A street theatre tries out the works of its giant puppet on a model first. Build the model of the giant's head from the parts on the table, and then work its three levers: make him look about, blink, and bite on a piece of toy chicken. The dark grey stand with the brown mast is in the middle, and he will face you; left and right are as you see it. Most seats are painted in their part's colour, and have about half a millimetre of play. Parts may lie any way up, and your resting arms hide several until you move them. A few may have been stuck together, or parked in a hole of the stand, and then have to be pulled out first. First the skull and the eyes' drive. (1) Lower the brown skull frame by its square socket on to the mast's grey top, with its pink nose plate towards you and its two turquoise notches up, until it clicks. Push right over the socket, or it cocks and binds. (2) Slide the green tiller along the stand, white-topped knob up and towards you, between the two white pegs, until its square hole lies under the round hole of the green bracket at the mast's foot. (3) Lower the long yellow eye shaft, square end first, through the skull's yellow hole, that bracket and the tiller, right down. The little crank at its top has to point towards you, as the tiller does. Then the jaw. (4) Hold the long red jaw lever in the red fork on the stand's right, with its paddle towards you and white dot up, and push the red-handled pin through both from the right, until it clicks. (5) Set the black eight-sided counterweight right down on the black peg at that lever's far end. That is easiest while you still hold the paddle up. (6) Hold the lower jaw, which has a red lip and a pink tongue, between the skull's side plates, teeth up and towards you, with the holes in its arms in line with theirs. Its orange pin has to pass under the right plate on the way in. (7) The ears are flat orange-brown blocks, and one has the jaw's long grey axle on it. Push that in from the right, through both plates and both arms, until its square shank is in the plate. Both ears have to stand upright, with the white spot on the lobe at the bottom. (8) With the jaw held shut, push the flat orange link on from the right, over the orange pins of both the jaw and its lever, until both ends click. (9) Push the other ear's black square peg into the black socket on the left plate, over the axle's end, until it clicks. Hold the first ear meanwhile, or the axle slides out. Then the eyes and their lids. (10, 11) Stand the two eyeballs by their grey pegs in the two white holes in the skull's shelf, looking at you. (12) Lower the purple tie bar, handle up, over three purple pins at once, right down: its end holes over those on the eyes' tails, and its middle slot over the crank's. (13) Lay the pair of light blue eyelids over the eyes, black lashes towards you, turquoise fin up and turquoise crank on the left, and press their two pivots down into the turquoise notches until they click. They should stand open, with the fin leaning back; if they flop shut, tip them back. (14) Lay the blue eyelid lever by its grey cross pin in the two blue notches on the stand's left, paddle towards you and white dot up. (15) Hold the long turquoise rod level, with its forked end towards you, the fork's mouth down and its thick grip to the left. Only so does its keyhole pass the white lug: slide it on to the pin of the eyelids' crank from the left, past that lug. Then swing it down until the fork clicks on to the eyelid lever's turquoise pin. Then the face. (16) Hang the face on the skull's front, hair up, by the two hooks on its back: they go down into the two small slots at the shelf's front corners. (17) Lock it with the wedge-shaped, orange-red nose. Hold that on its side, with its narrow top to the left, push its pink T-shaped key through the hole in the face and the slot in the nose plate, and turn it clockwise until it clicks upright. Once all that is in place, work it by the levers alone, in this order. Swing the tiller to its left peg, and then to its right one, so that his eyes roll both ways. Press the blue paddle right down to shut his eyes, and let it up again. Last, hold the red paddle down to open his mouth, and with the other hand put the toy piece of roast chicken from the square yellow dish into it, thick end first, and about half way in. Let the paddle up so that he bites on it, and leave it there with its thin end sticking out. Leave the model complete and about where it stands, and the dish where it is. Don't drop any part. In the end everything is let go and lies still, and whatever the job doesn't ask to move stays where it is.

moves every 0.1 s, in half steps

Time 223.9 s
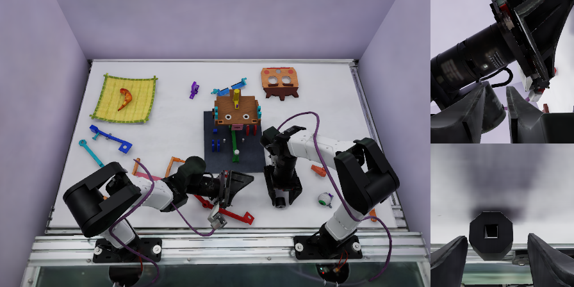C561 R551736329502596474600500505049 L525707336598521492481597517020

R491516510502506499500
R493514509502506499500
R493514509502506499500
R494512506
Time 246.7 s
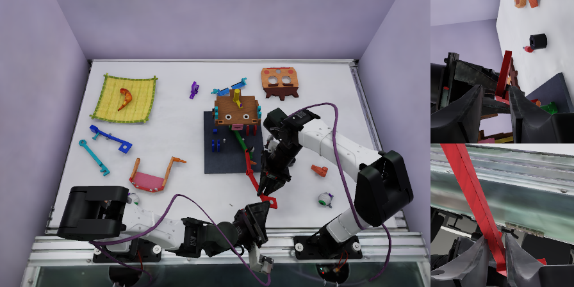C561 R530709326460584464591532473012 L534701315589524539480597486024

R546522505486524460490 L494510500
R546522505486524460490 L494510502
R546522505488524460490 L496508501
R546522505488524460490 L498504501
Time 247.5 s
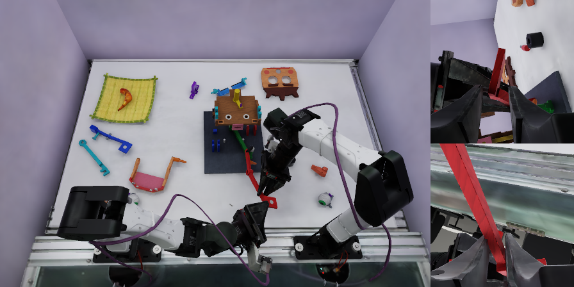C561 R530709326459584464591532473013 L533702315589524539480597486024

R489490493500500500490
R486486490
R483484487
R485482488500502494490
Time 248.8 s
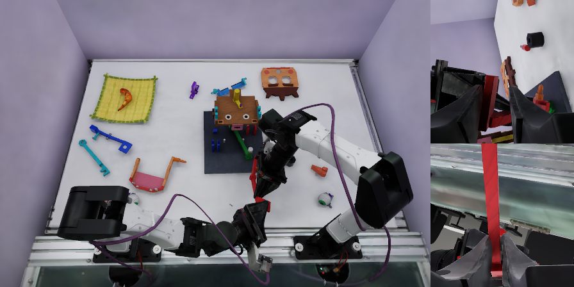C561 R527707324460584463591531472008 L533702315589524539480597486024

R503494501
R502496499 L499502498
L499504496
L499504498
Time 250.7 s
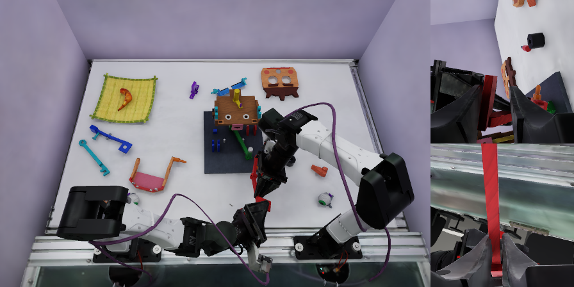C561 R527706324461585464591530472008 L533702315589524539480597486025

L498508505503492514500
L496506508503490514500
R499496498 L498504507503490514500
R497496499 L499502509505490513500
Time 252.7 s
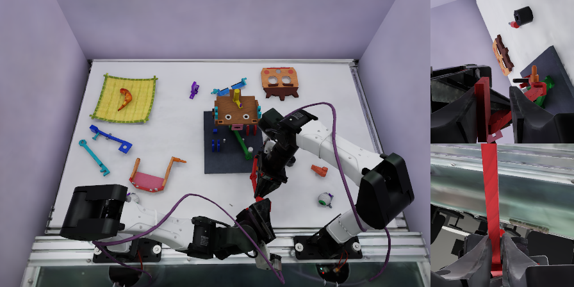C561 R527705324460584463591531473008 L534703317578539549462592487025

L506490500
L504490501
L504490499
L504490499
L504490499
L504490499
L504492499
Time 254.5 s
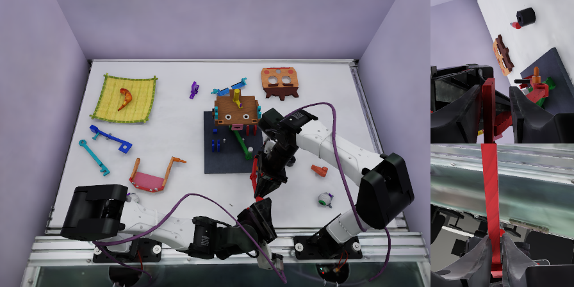C561 R527705324460584463591531473008 L535702317578539550464592485025

L501492497492500503500
L499494496
L497496499
L497496499
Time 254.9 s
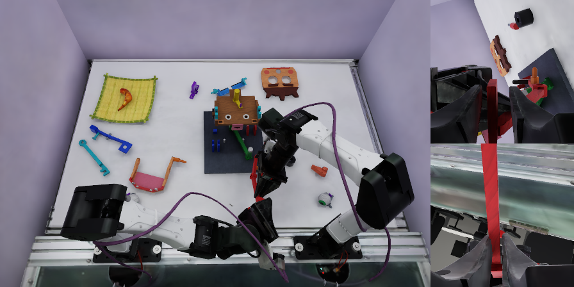C561 R527706324461584464591531473008 L535702317577540549463591484025

L497496499
L497494499
L497494499
L500494500
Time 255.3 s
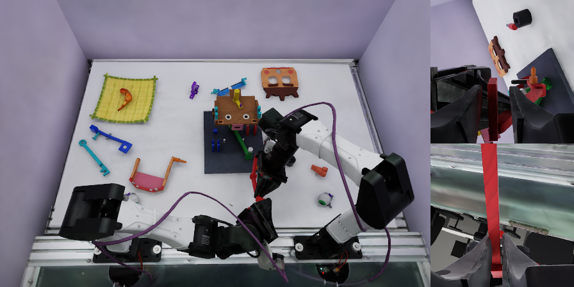C561 R527706324461585464591531473008 L535701317577541548463591483025

hold
hold
hold
hold
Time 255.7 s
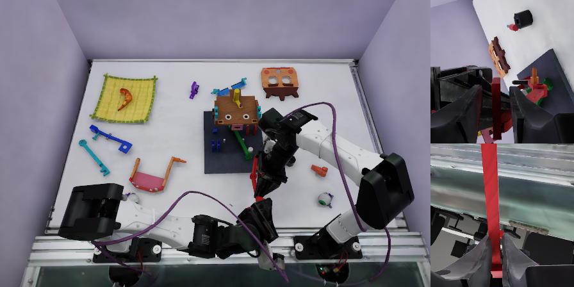C561 R527706324461585464591531473008 L535701316578541548463591483025

L498502501502500499476
L499502503502500499476
L498502501502500499484
L501498502502500499491
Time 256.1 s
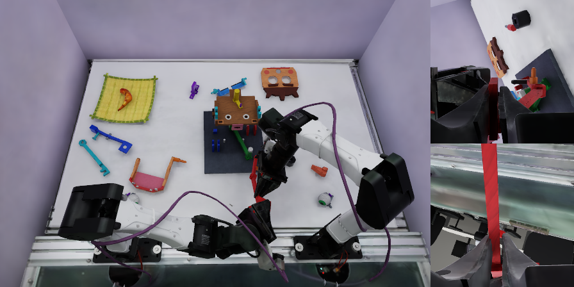C561 R527706324460584464591531473007 L534701316577541548462591482010

L501498502502500499492
L501498502502500499492
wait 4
R501500497500500500514
R499500498500500500512
R499500498500500500510
L496504501501498502494
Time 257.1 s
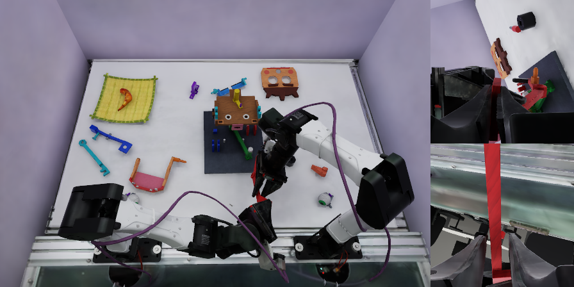C561 R527706324460585464591531472019 L535700316578539548464592483007

L494508502501498504494
L494508502499498504494
L494508502
L494508502
L494508502
L494508502
L496506501
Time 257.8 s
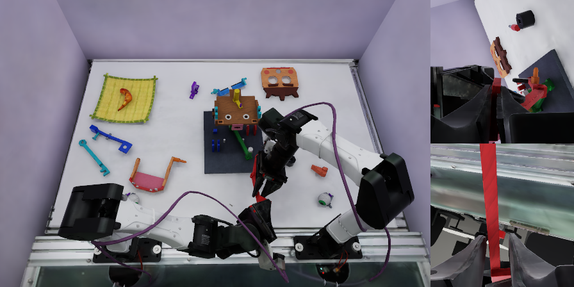C561 R527706324460585464591531472019 L535701316578540548463591483007

L498506501
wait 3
R503496501
R506492500499500498500
R507488502
R508486504
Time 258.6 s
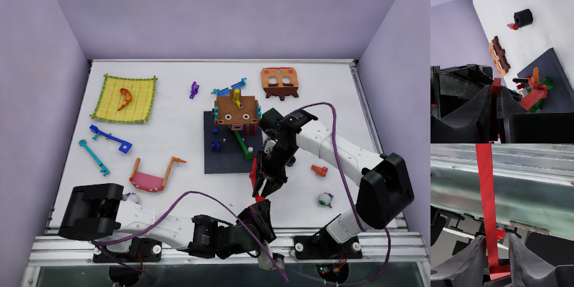C561 R527706324461584464591530472019 L535701317577541548463591483007

R510482505
R511478507
R512476509
R512472509501496502500
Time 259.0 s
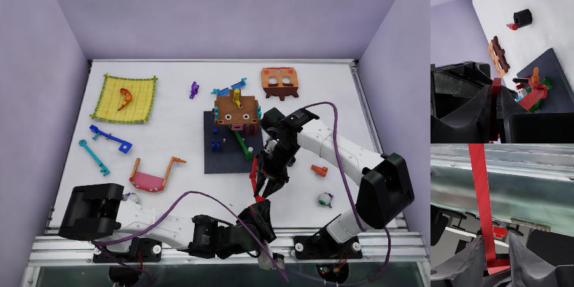C561 R528705324461584463591529470019 L535701317577541548463591483007

R515466512
R517458513503494501500
R518452521503496503500
R518448526503496503500
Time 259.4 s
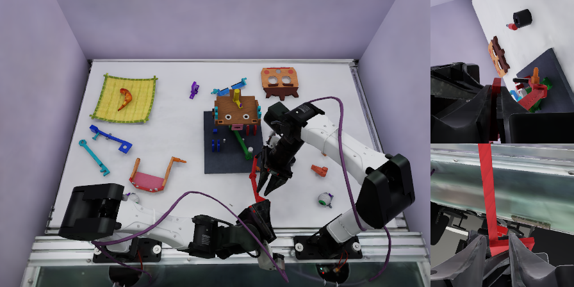C561 R529701326460584464591530471019 L535701317577541548463591483007

R516462520
R510476511
R508488499499494498500
R506492500499494498500
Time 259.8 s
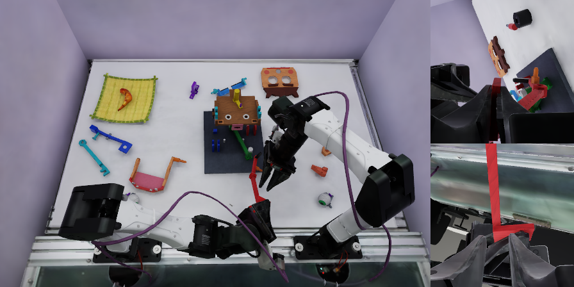C561 R531697328459584465590531470019 L535701317577541548463591483007

R505492502
R503492503
R503492503
R501496504
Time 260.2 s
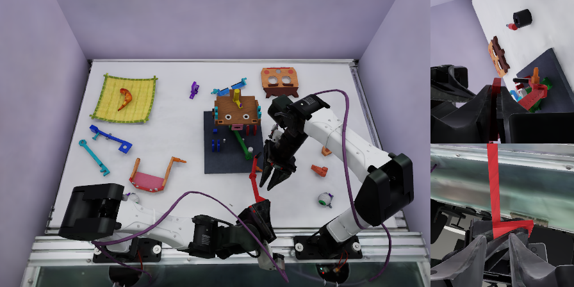C561 R531696328460584464591531472019 L535701317577541548463591483007

hold
hold
hold
hold
hold
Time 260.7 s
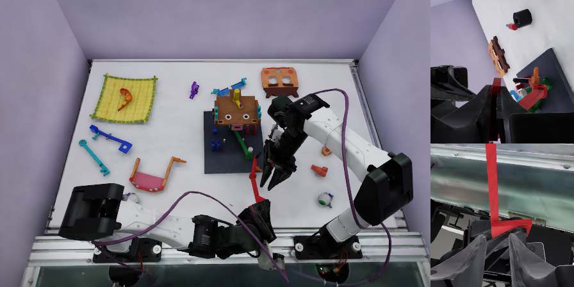C561 R531696328461585464591531473019 L535701317577541548463591483007

R473504520523496505481 L484498497499496503494
R446508539546490509481 L468496494498492507494
R426508548571480519489 L456490490498490507494
R414502550587474528500 L450480484498490507494
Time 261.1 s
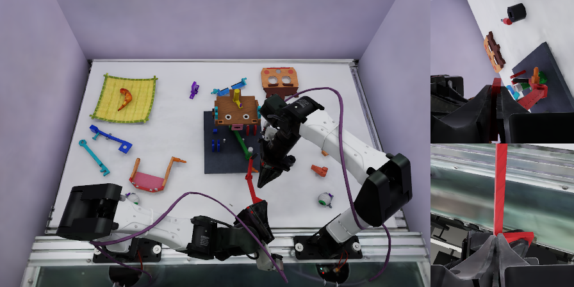C561 R528698330462588471592534482000 L533702316575543550461590481007

R436498563591478533500 L443474484499490504494
R461504574589484534500 L438478488500488506494
R486518586582488528500 L421478494501484508494
R498524596581488524500 L408478497501482510494
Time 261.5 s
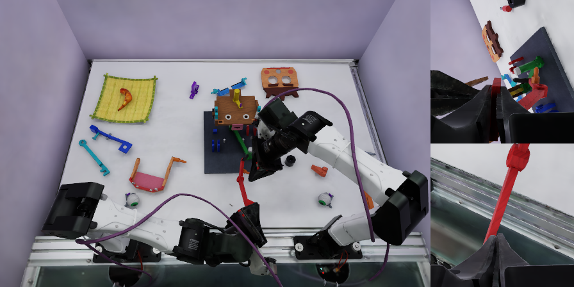C561 R522700337451587502587548511000 L525697313573543553462590478007

R506518604584490521500 L386468507502480506494
R511508609588490521500 L368462518503478503494
R515492614598490518500 L362478537505474502494
R520480620605490515500 L363498551506472504494
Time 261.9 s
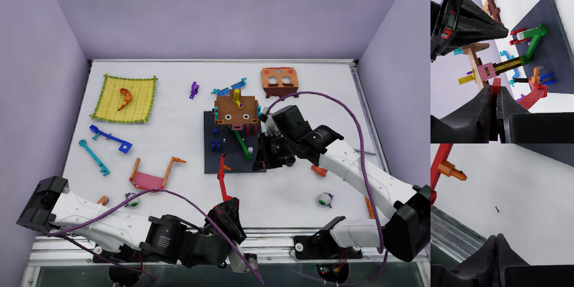C561 R526704346446580524583548528000 L512688314572540557469592474007

R533468628616496509500 L391522552506474511494
R549458631625500506500 L414532546507478514494
R562446626630510500500 L446528532505484513494
R569428622633518499500 L463526522505490513494
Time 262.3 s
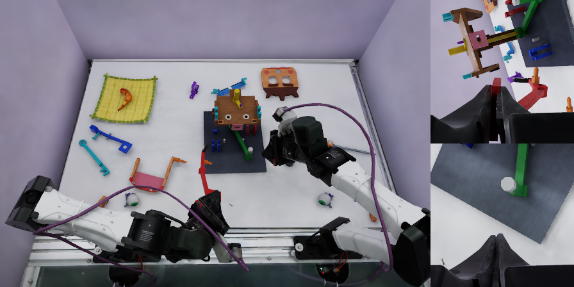C561 R536707362446558561583527548000 L500689319566540564471592472007

R547454600614520499500 L473520514504494511494
R524484579596518500500 L479516512503494509494
R494516549566512500500 L479516512503494509494
R474532528546508503500 L479516512503494509494
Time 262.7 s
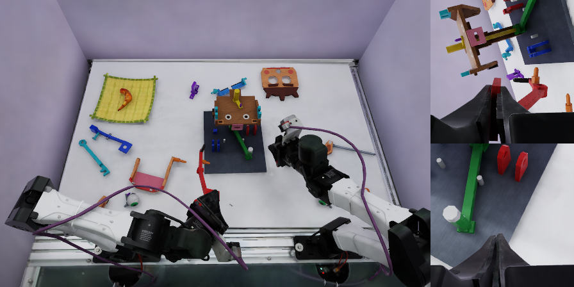C561 R541715370453539579587506549000 L499690320565541564470591472007

R462514514539504507500 L483514511505496507494
R467500508536504512500 L487510507504498505494
R475494502530504513500 L492504503
R482496496526504512500 L498498501
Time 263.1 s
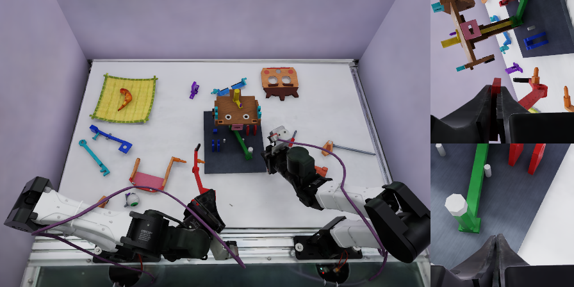C561 R537724369453536581587501550000 L496691321563541566468591473007

R486486497521504512500
R491478499519504512500
R495466504519504512500
R498466505517504513500
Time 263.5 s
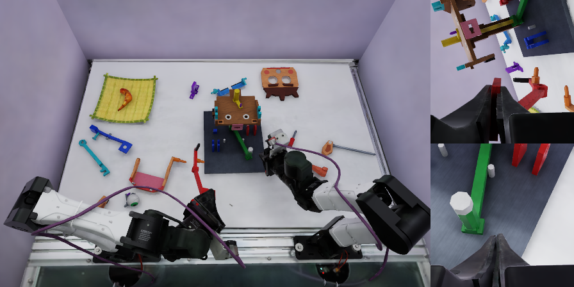C561 R535724369454533582587500549000 L496691321563541566468591473007

R498474501514502510500
R497478499512500510500
R497480499510500509500
R494476502510500509500
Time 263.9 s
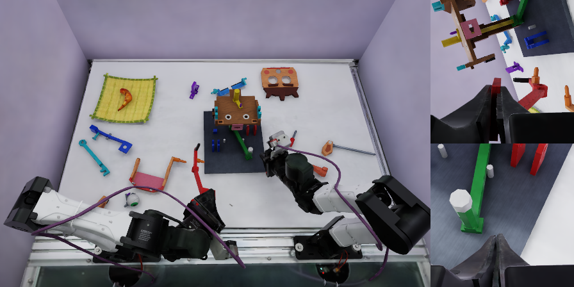C561 R536724368454531583587500549000 L496691321563541566468591473007

R493476505509500507500
R495480504506500506500
R499488503
R500494500
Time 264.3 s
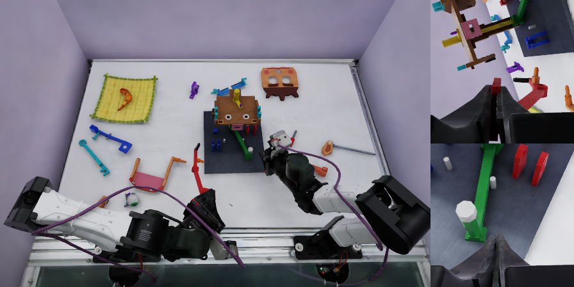C561 R535722369453527584587500549000 L496691321563541566468591473007

hold
hold
hold
R502504499
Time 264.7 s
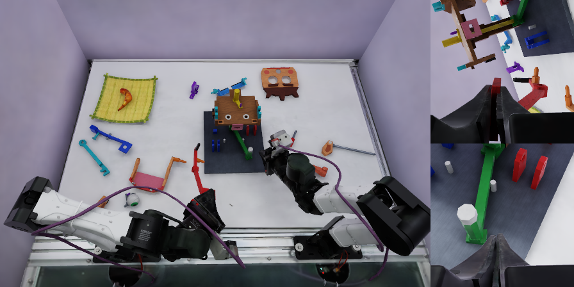C561 R535721369453526584587501549000 L496691321563541566468591473007

R502506499
R502506499
R499506498
R499506498
R499504498
R502504499
R502504499
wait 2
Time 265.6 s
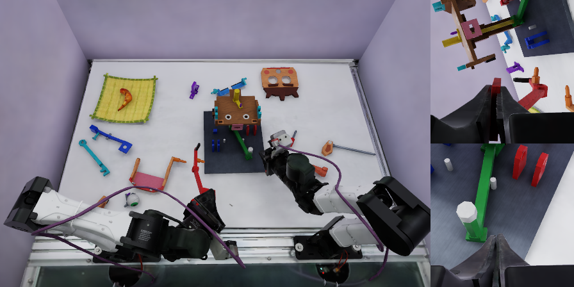C561 R535721369453527584587501549000 L496691321563541566468591473007

hold
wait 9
R491500510503500501500
R483498517
R479502525
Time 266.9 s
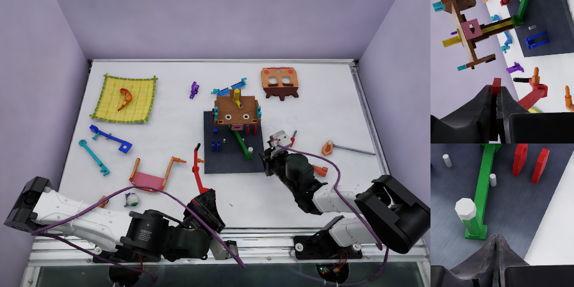C561 R535724368453529583587500549000 L496691321563541566468591473007

R477496532
R475482537508502506500
R479474535511502507500
R480474533511502507500
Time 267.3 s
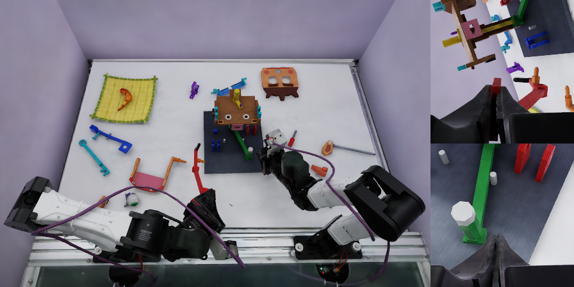C561 R533726371453530583587500549000 L496691321563541566468591473007

R482478532508502506500
R481482535508502506500
R482482534508502506500
R484482527508502506500
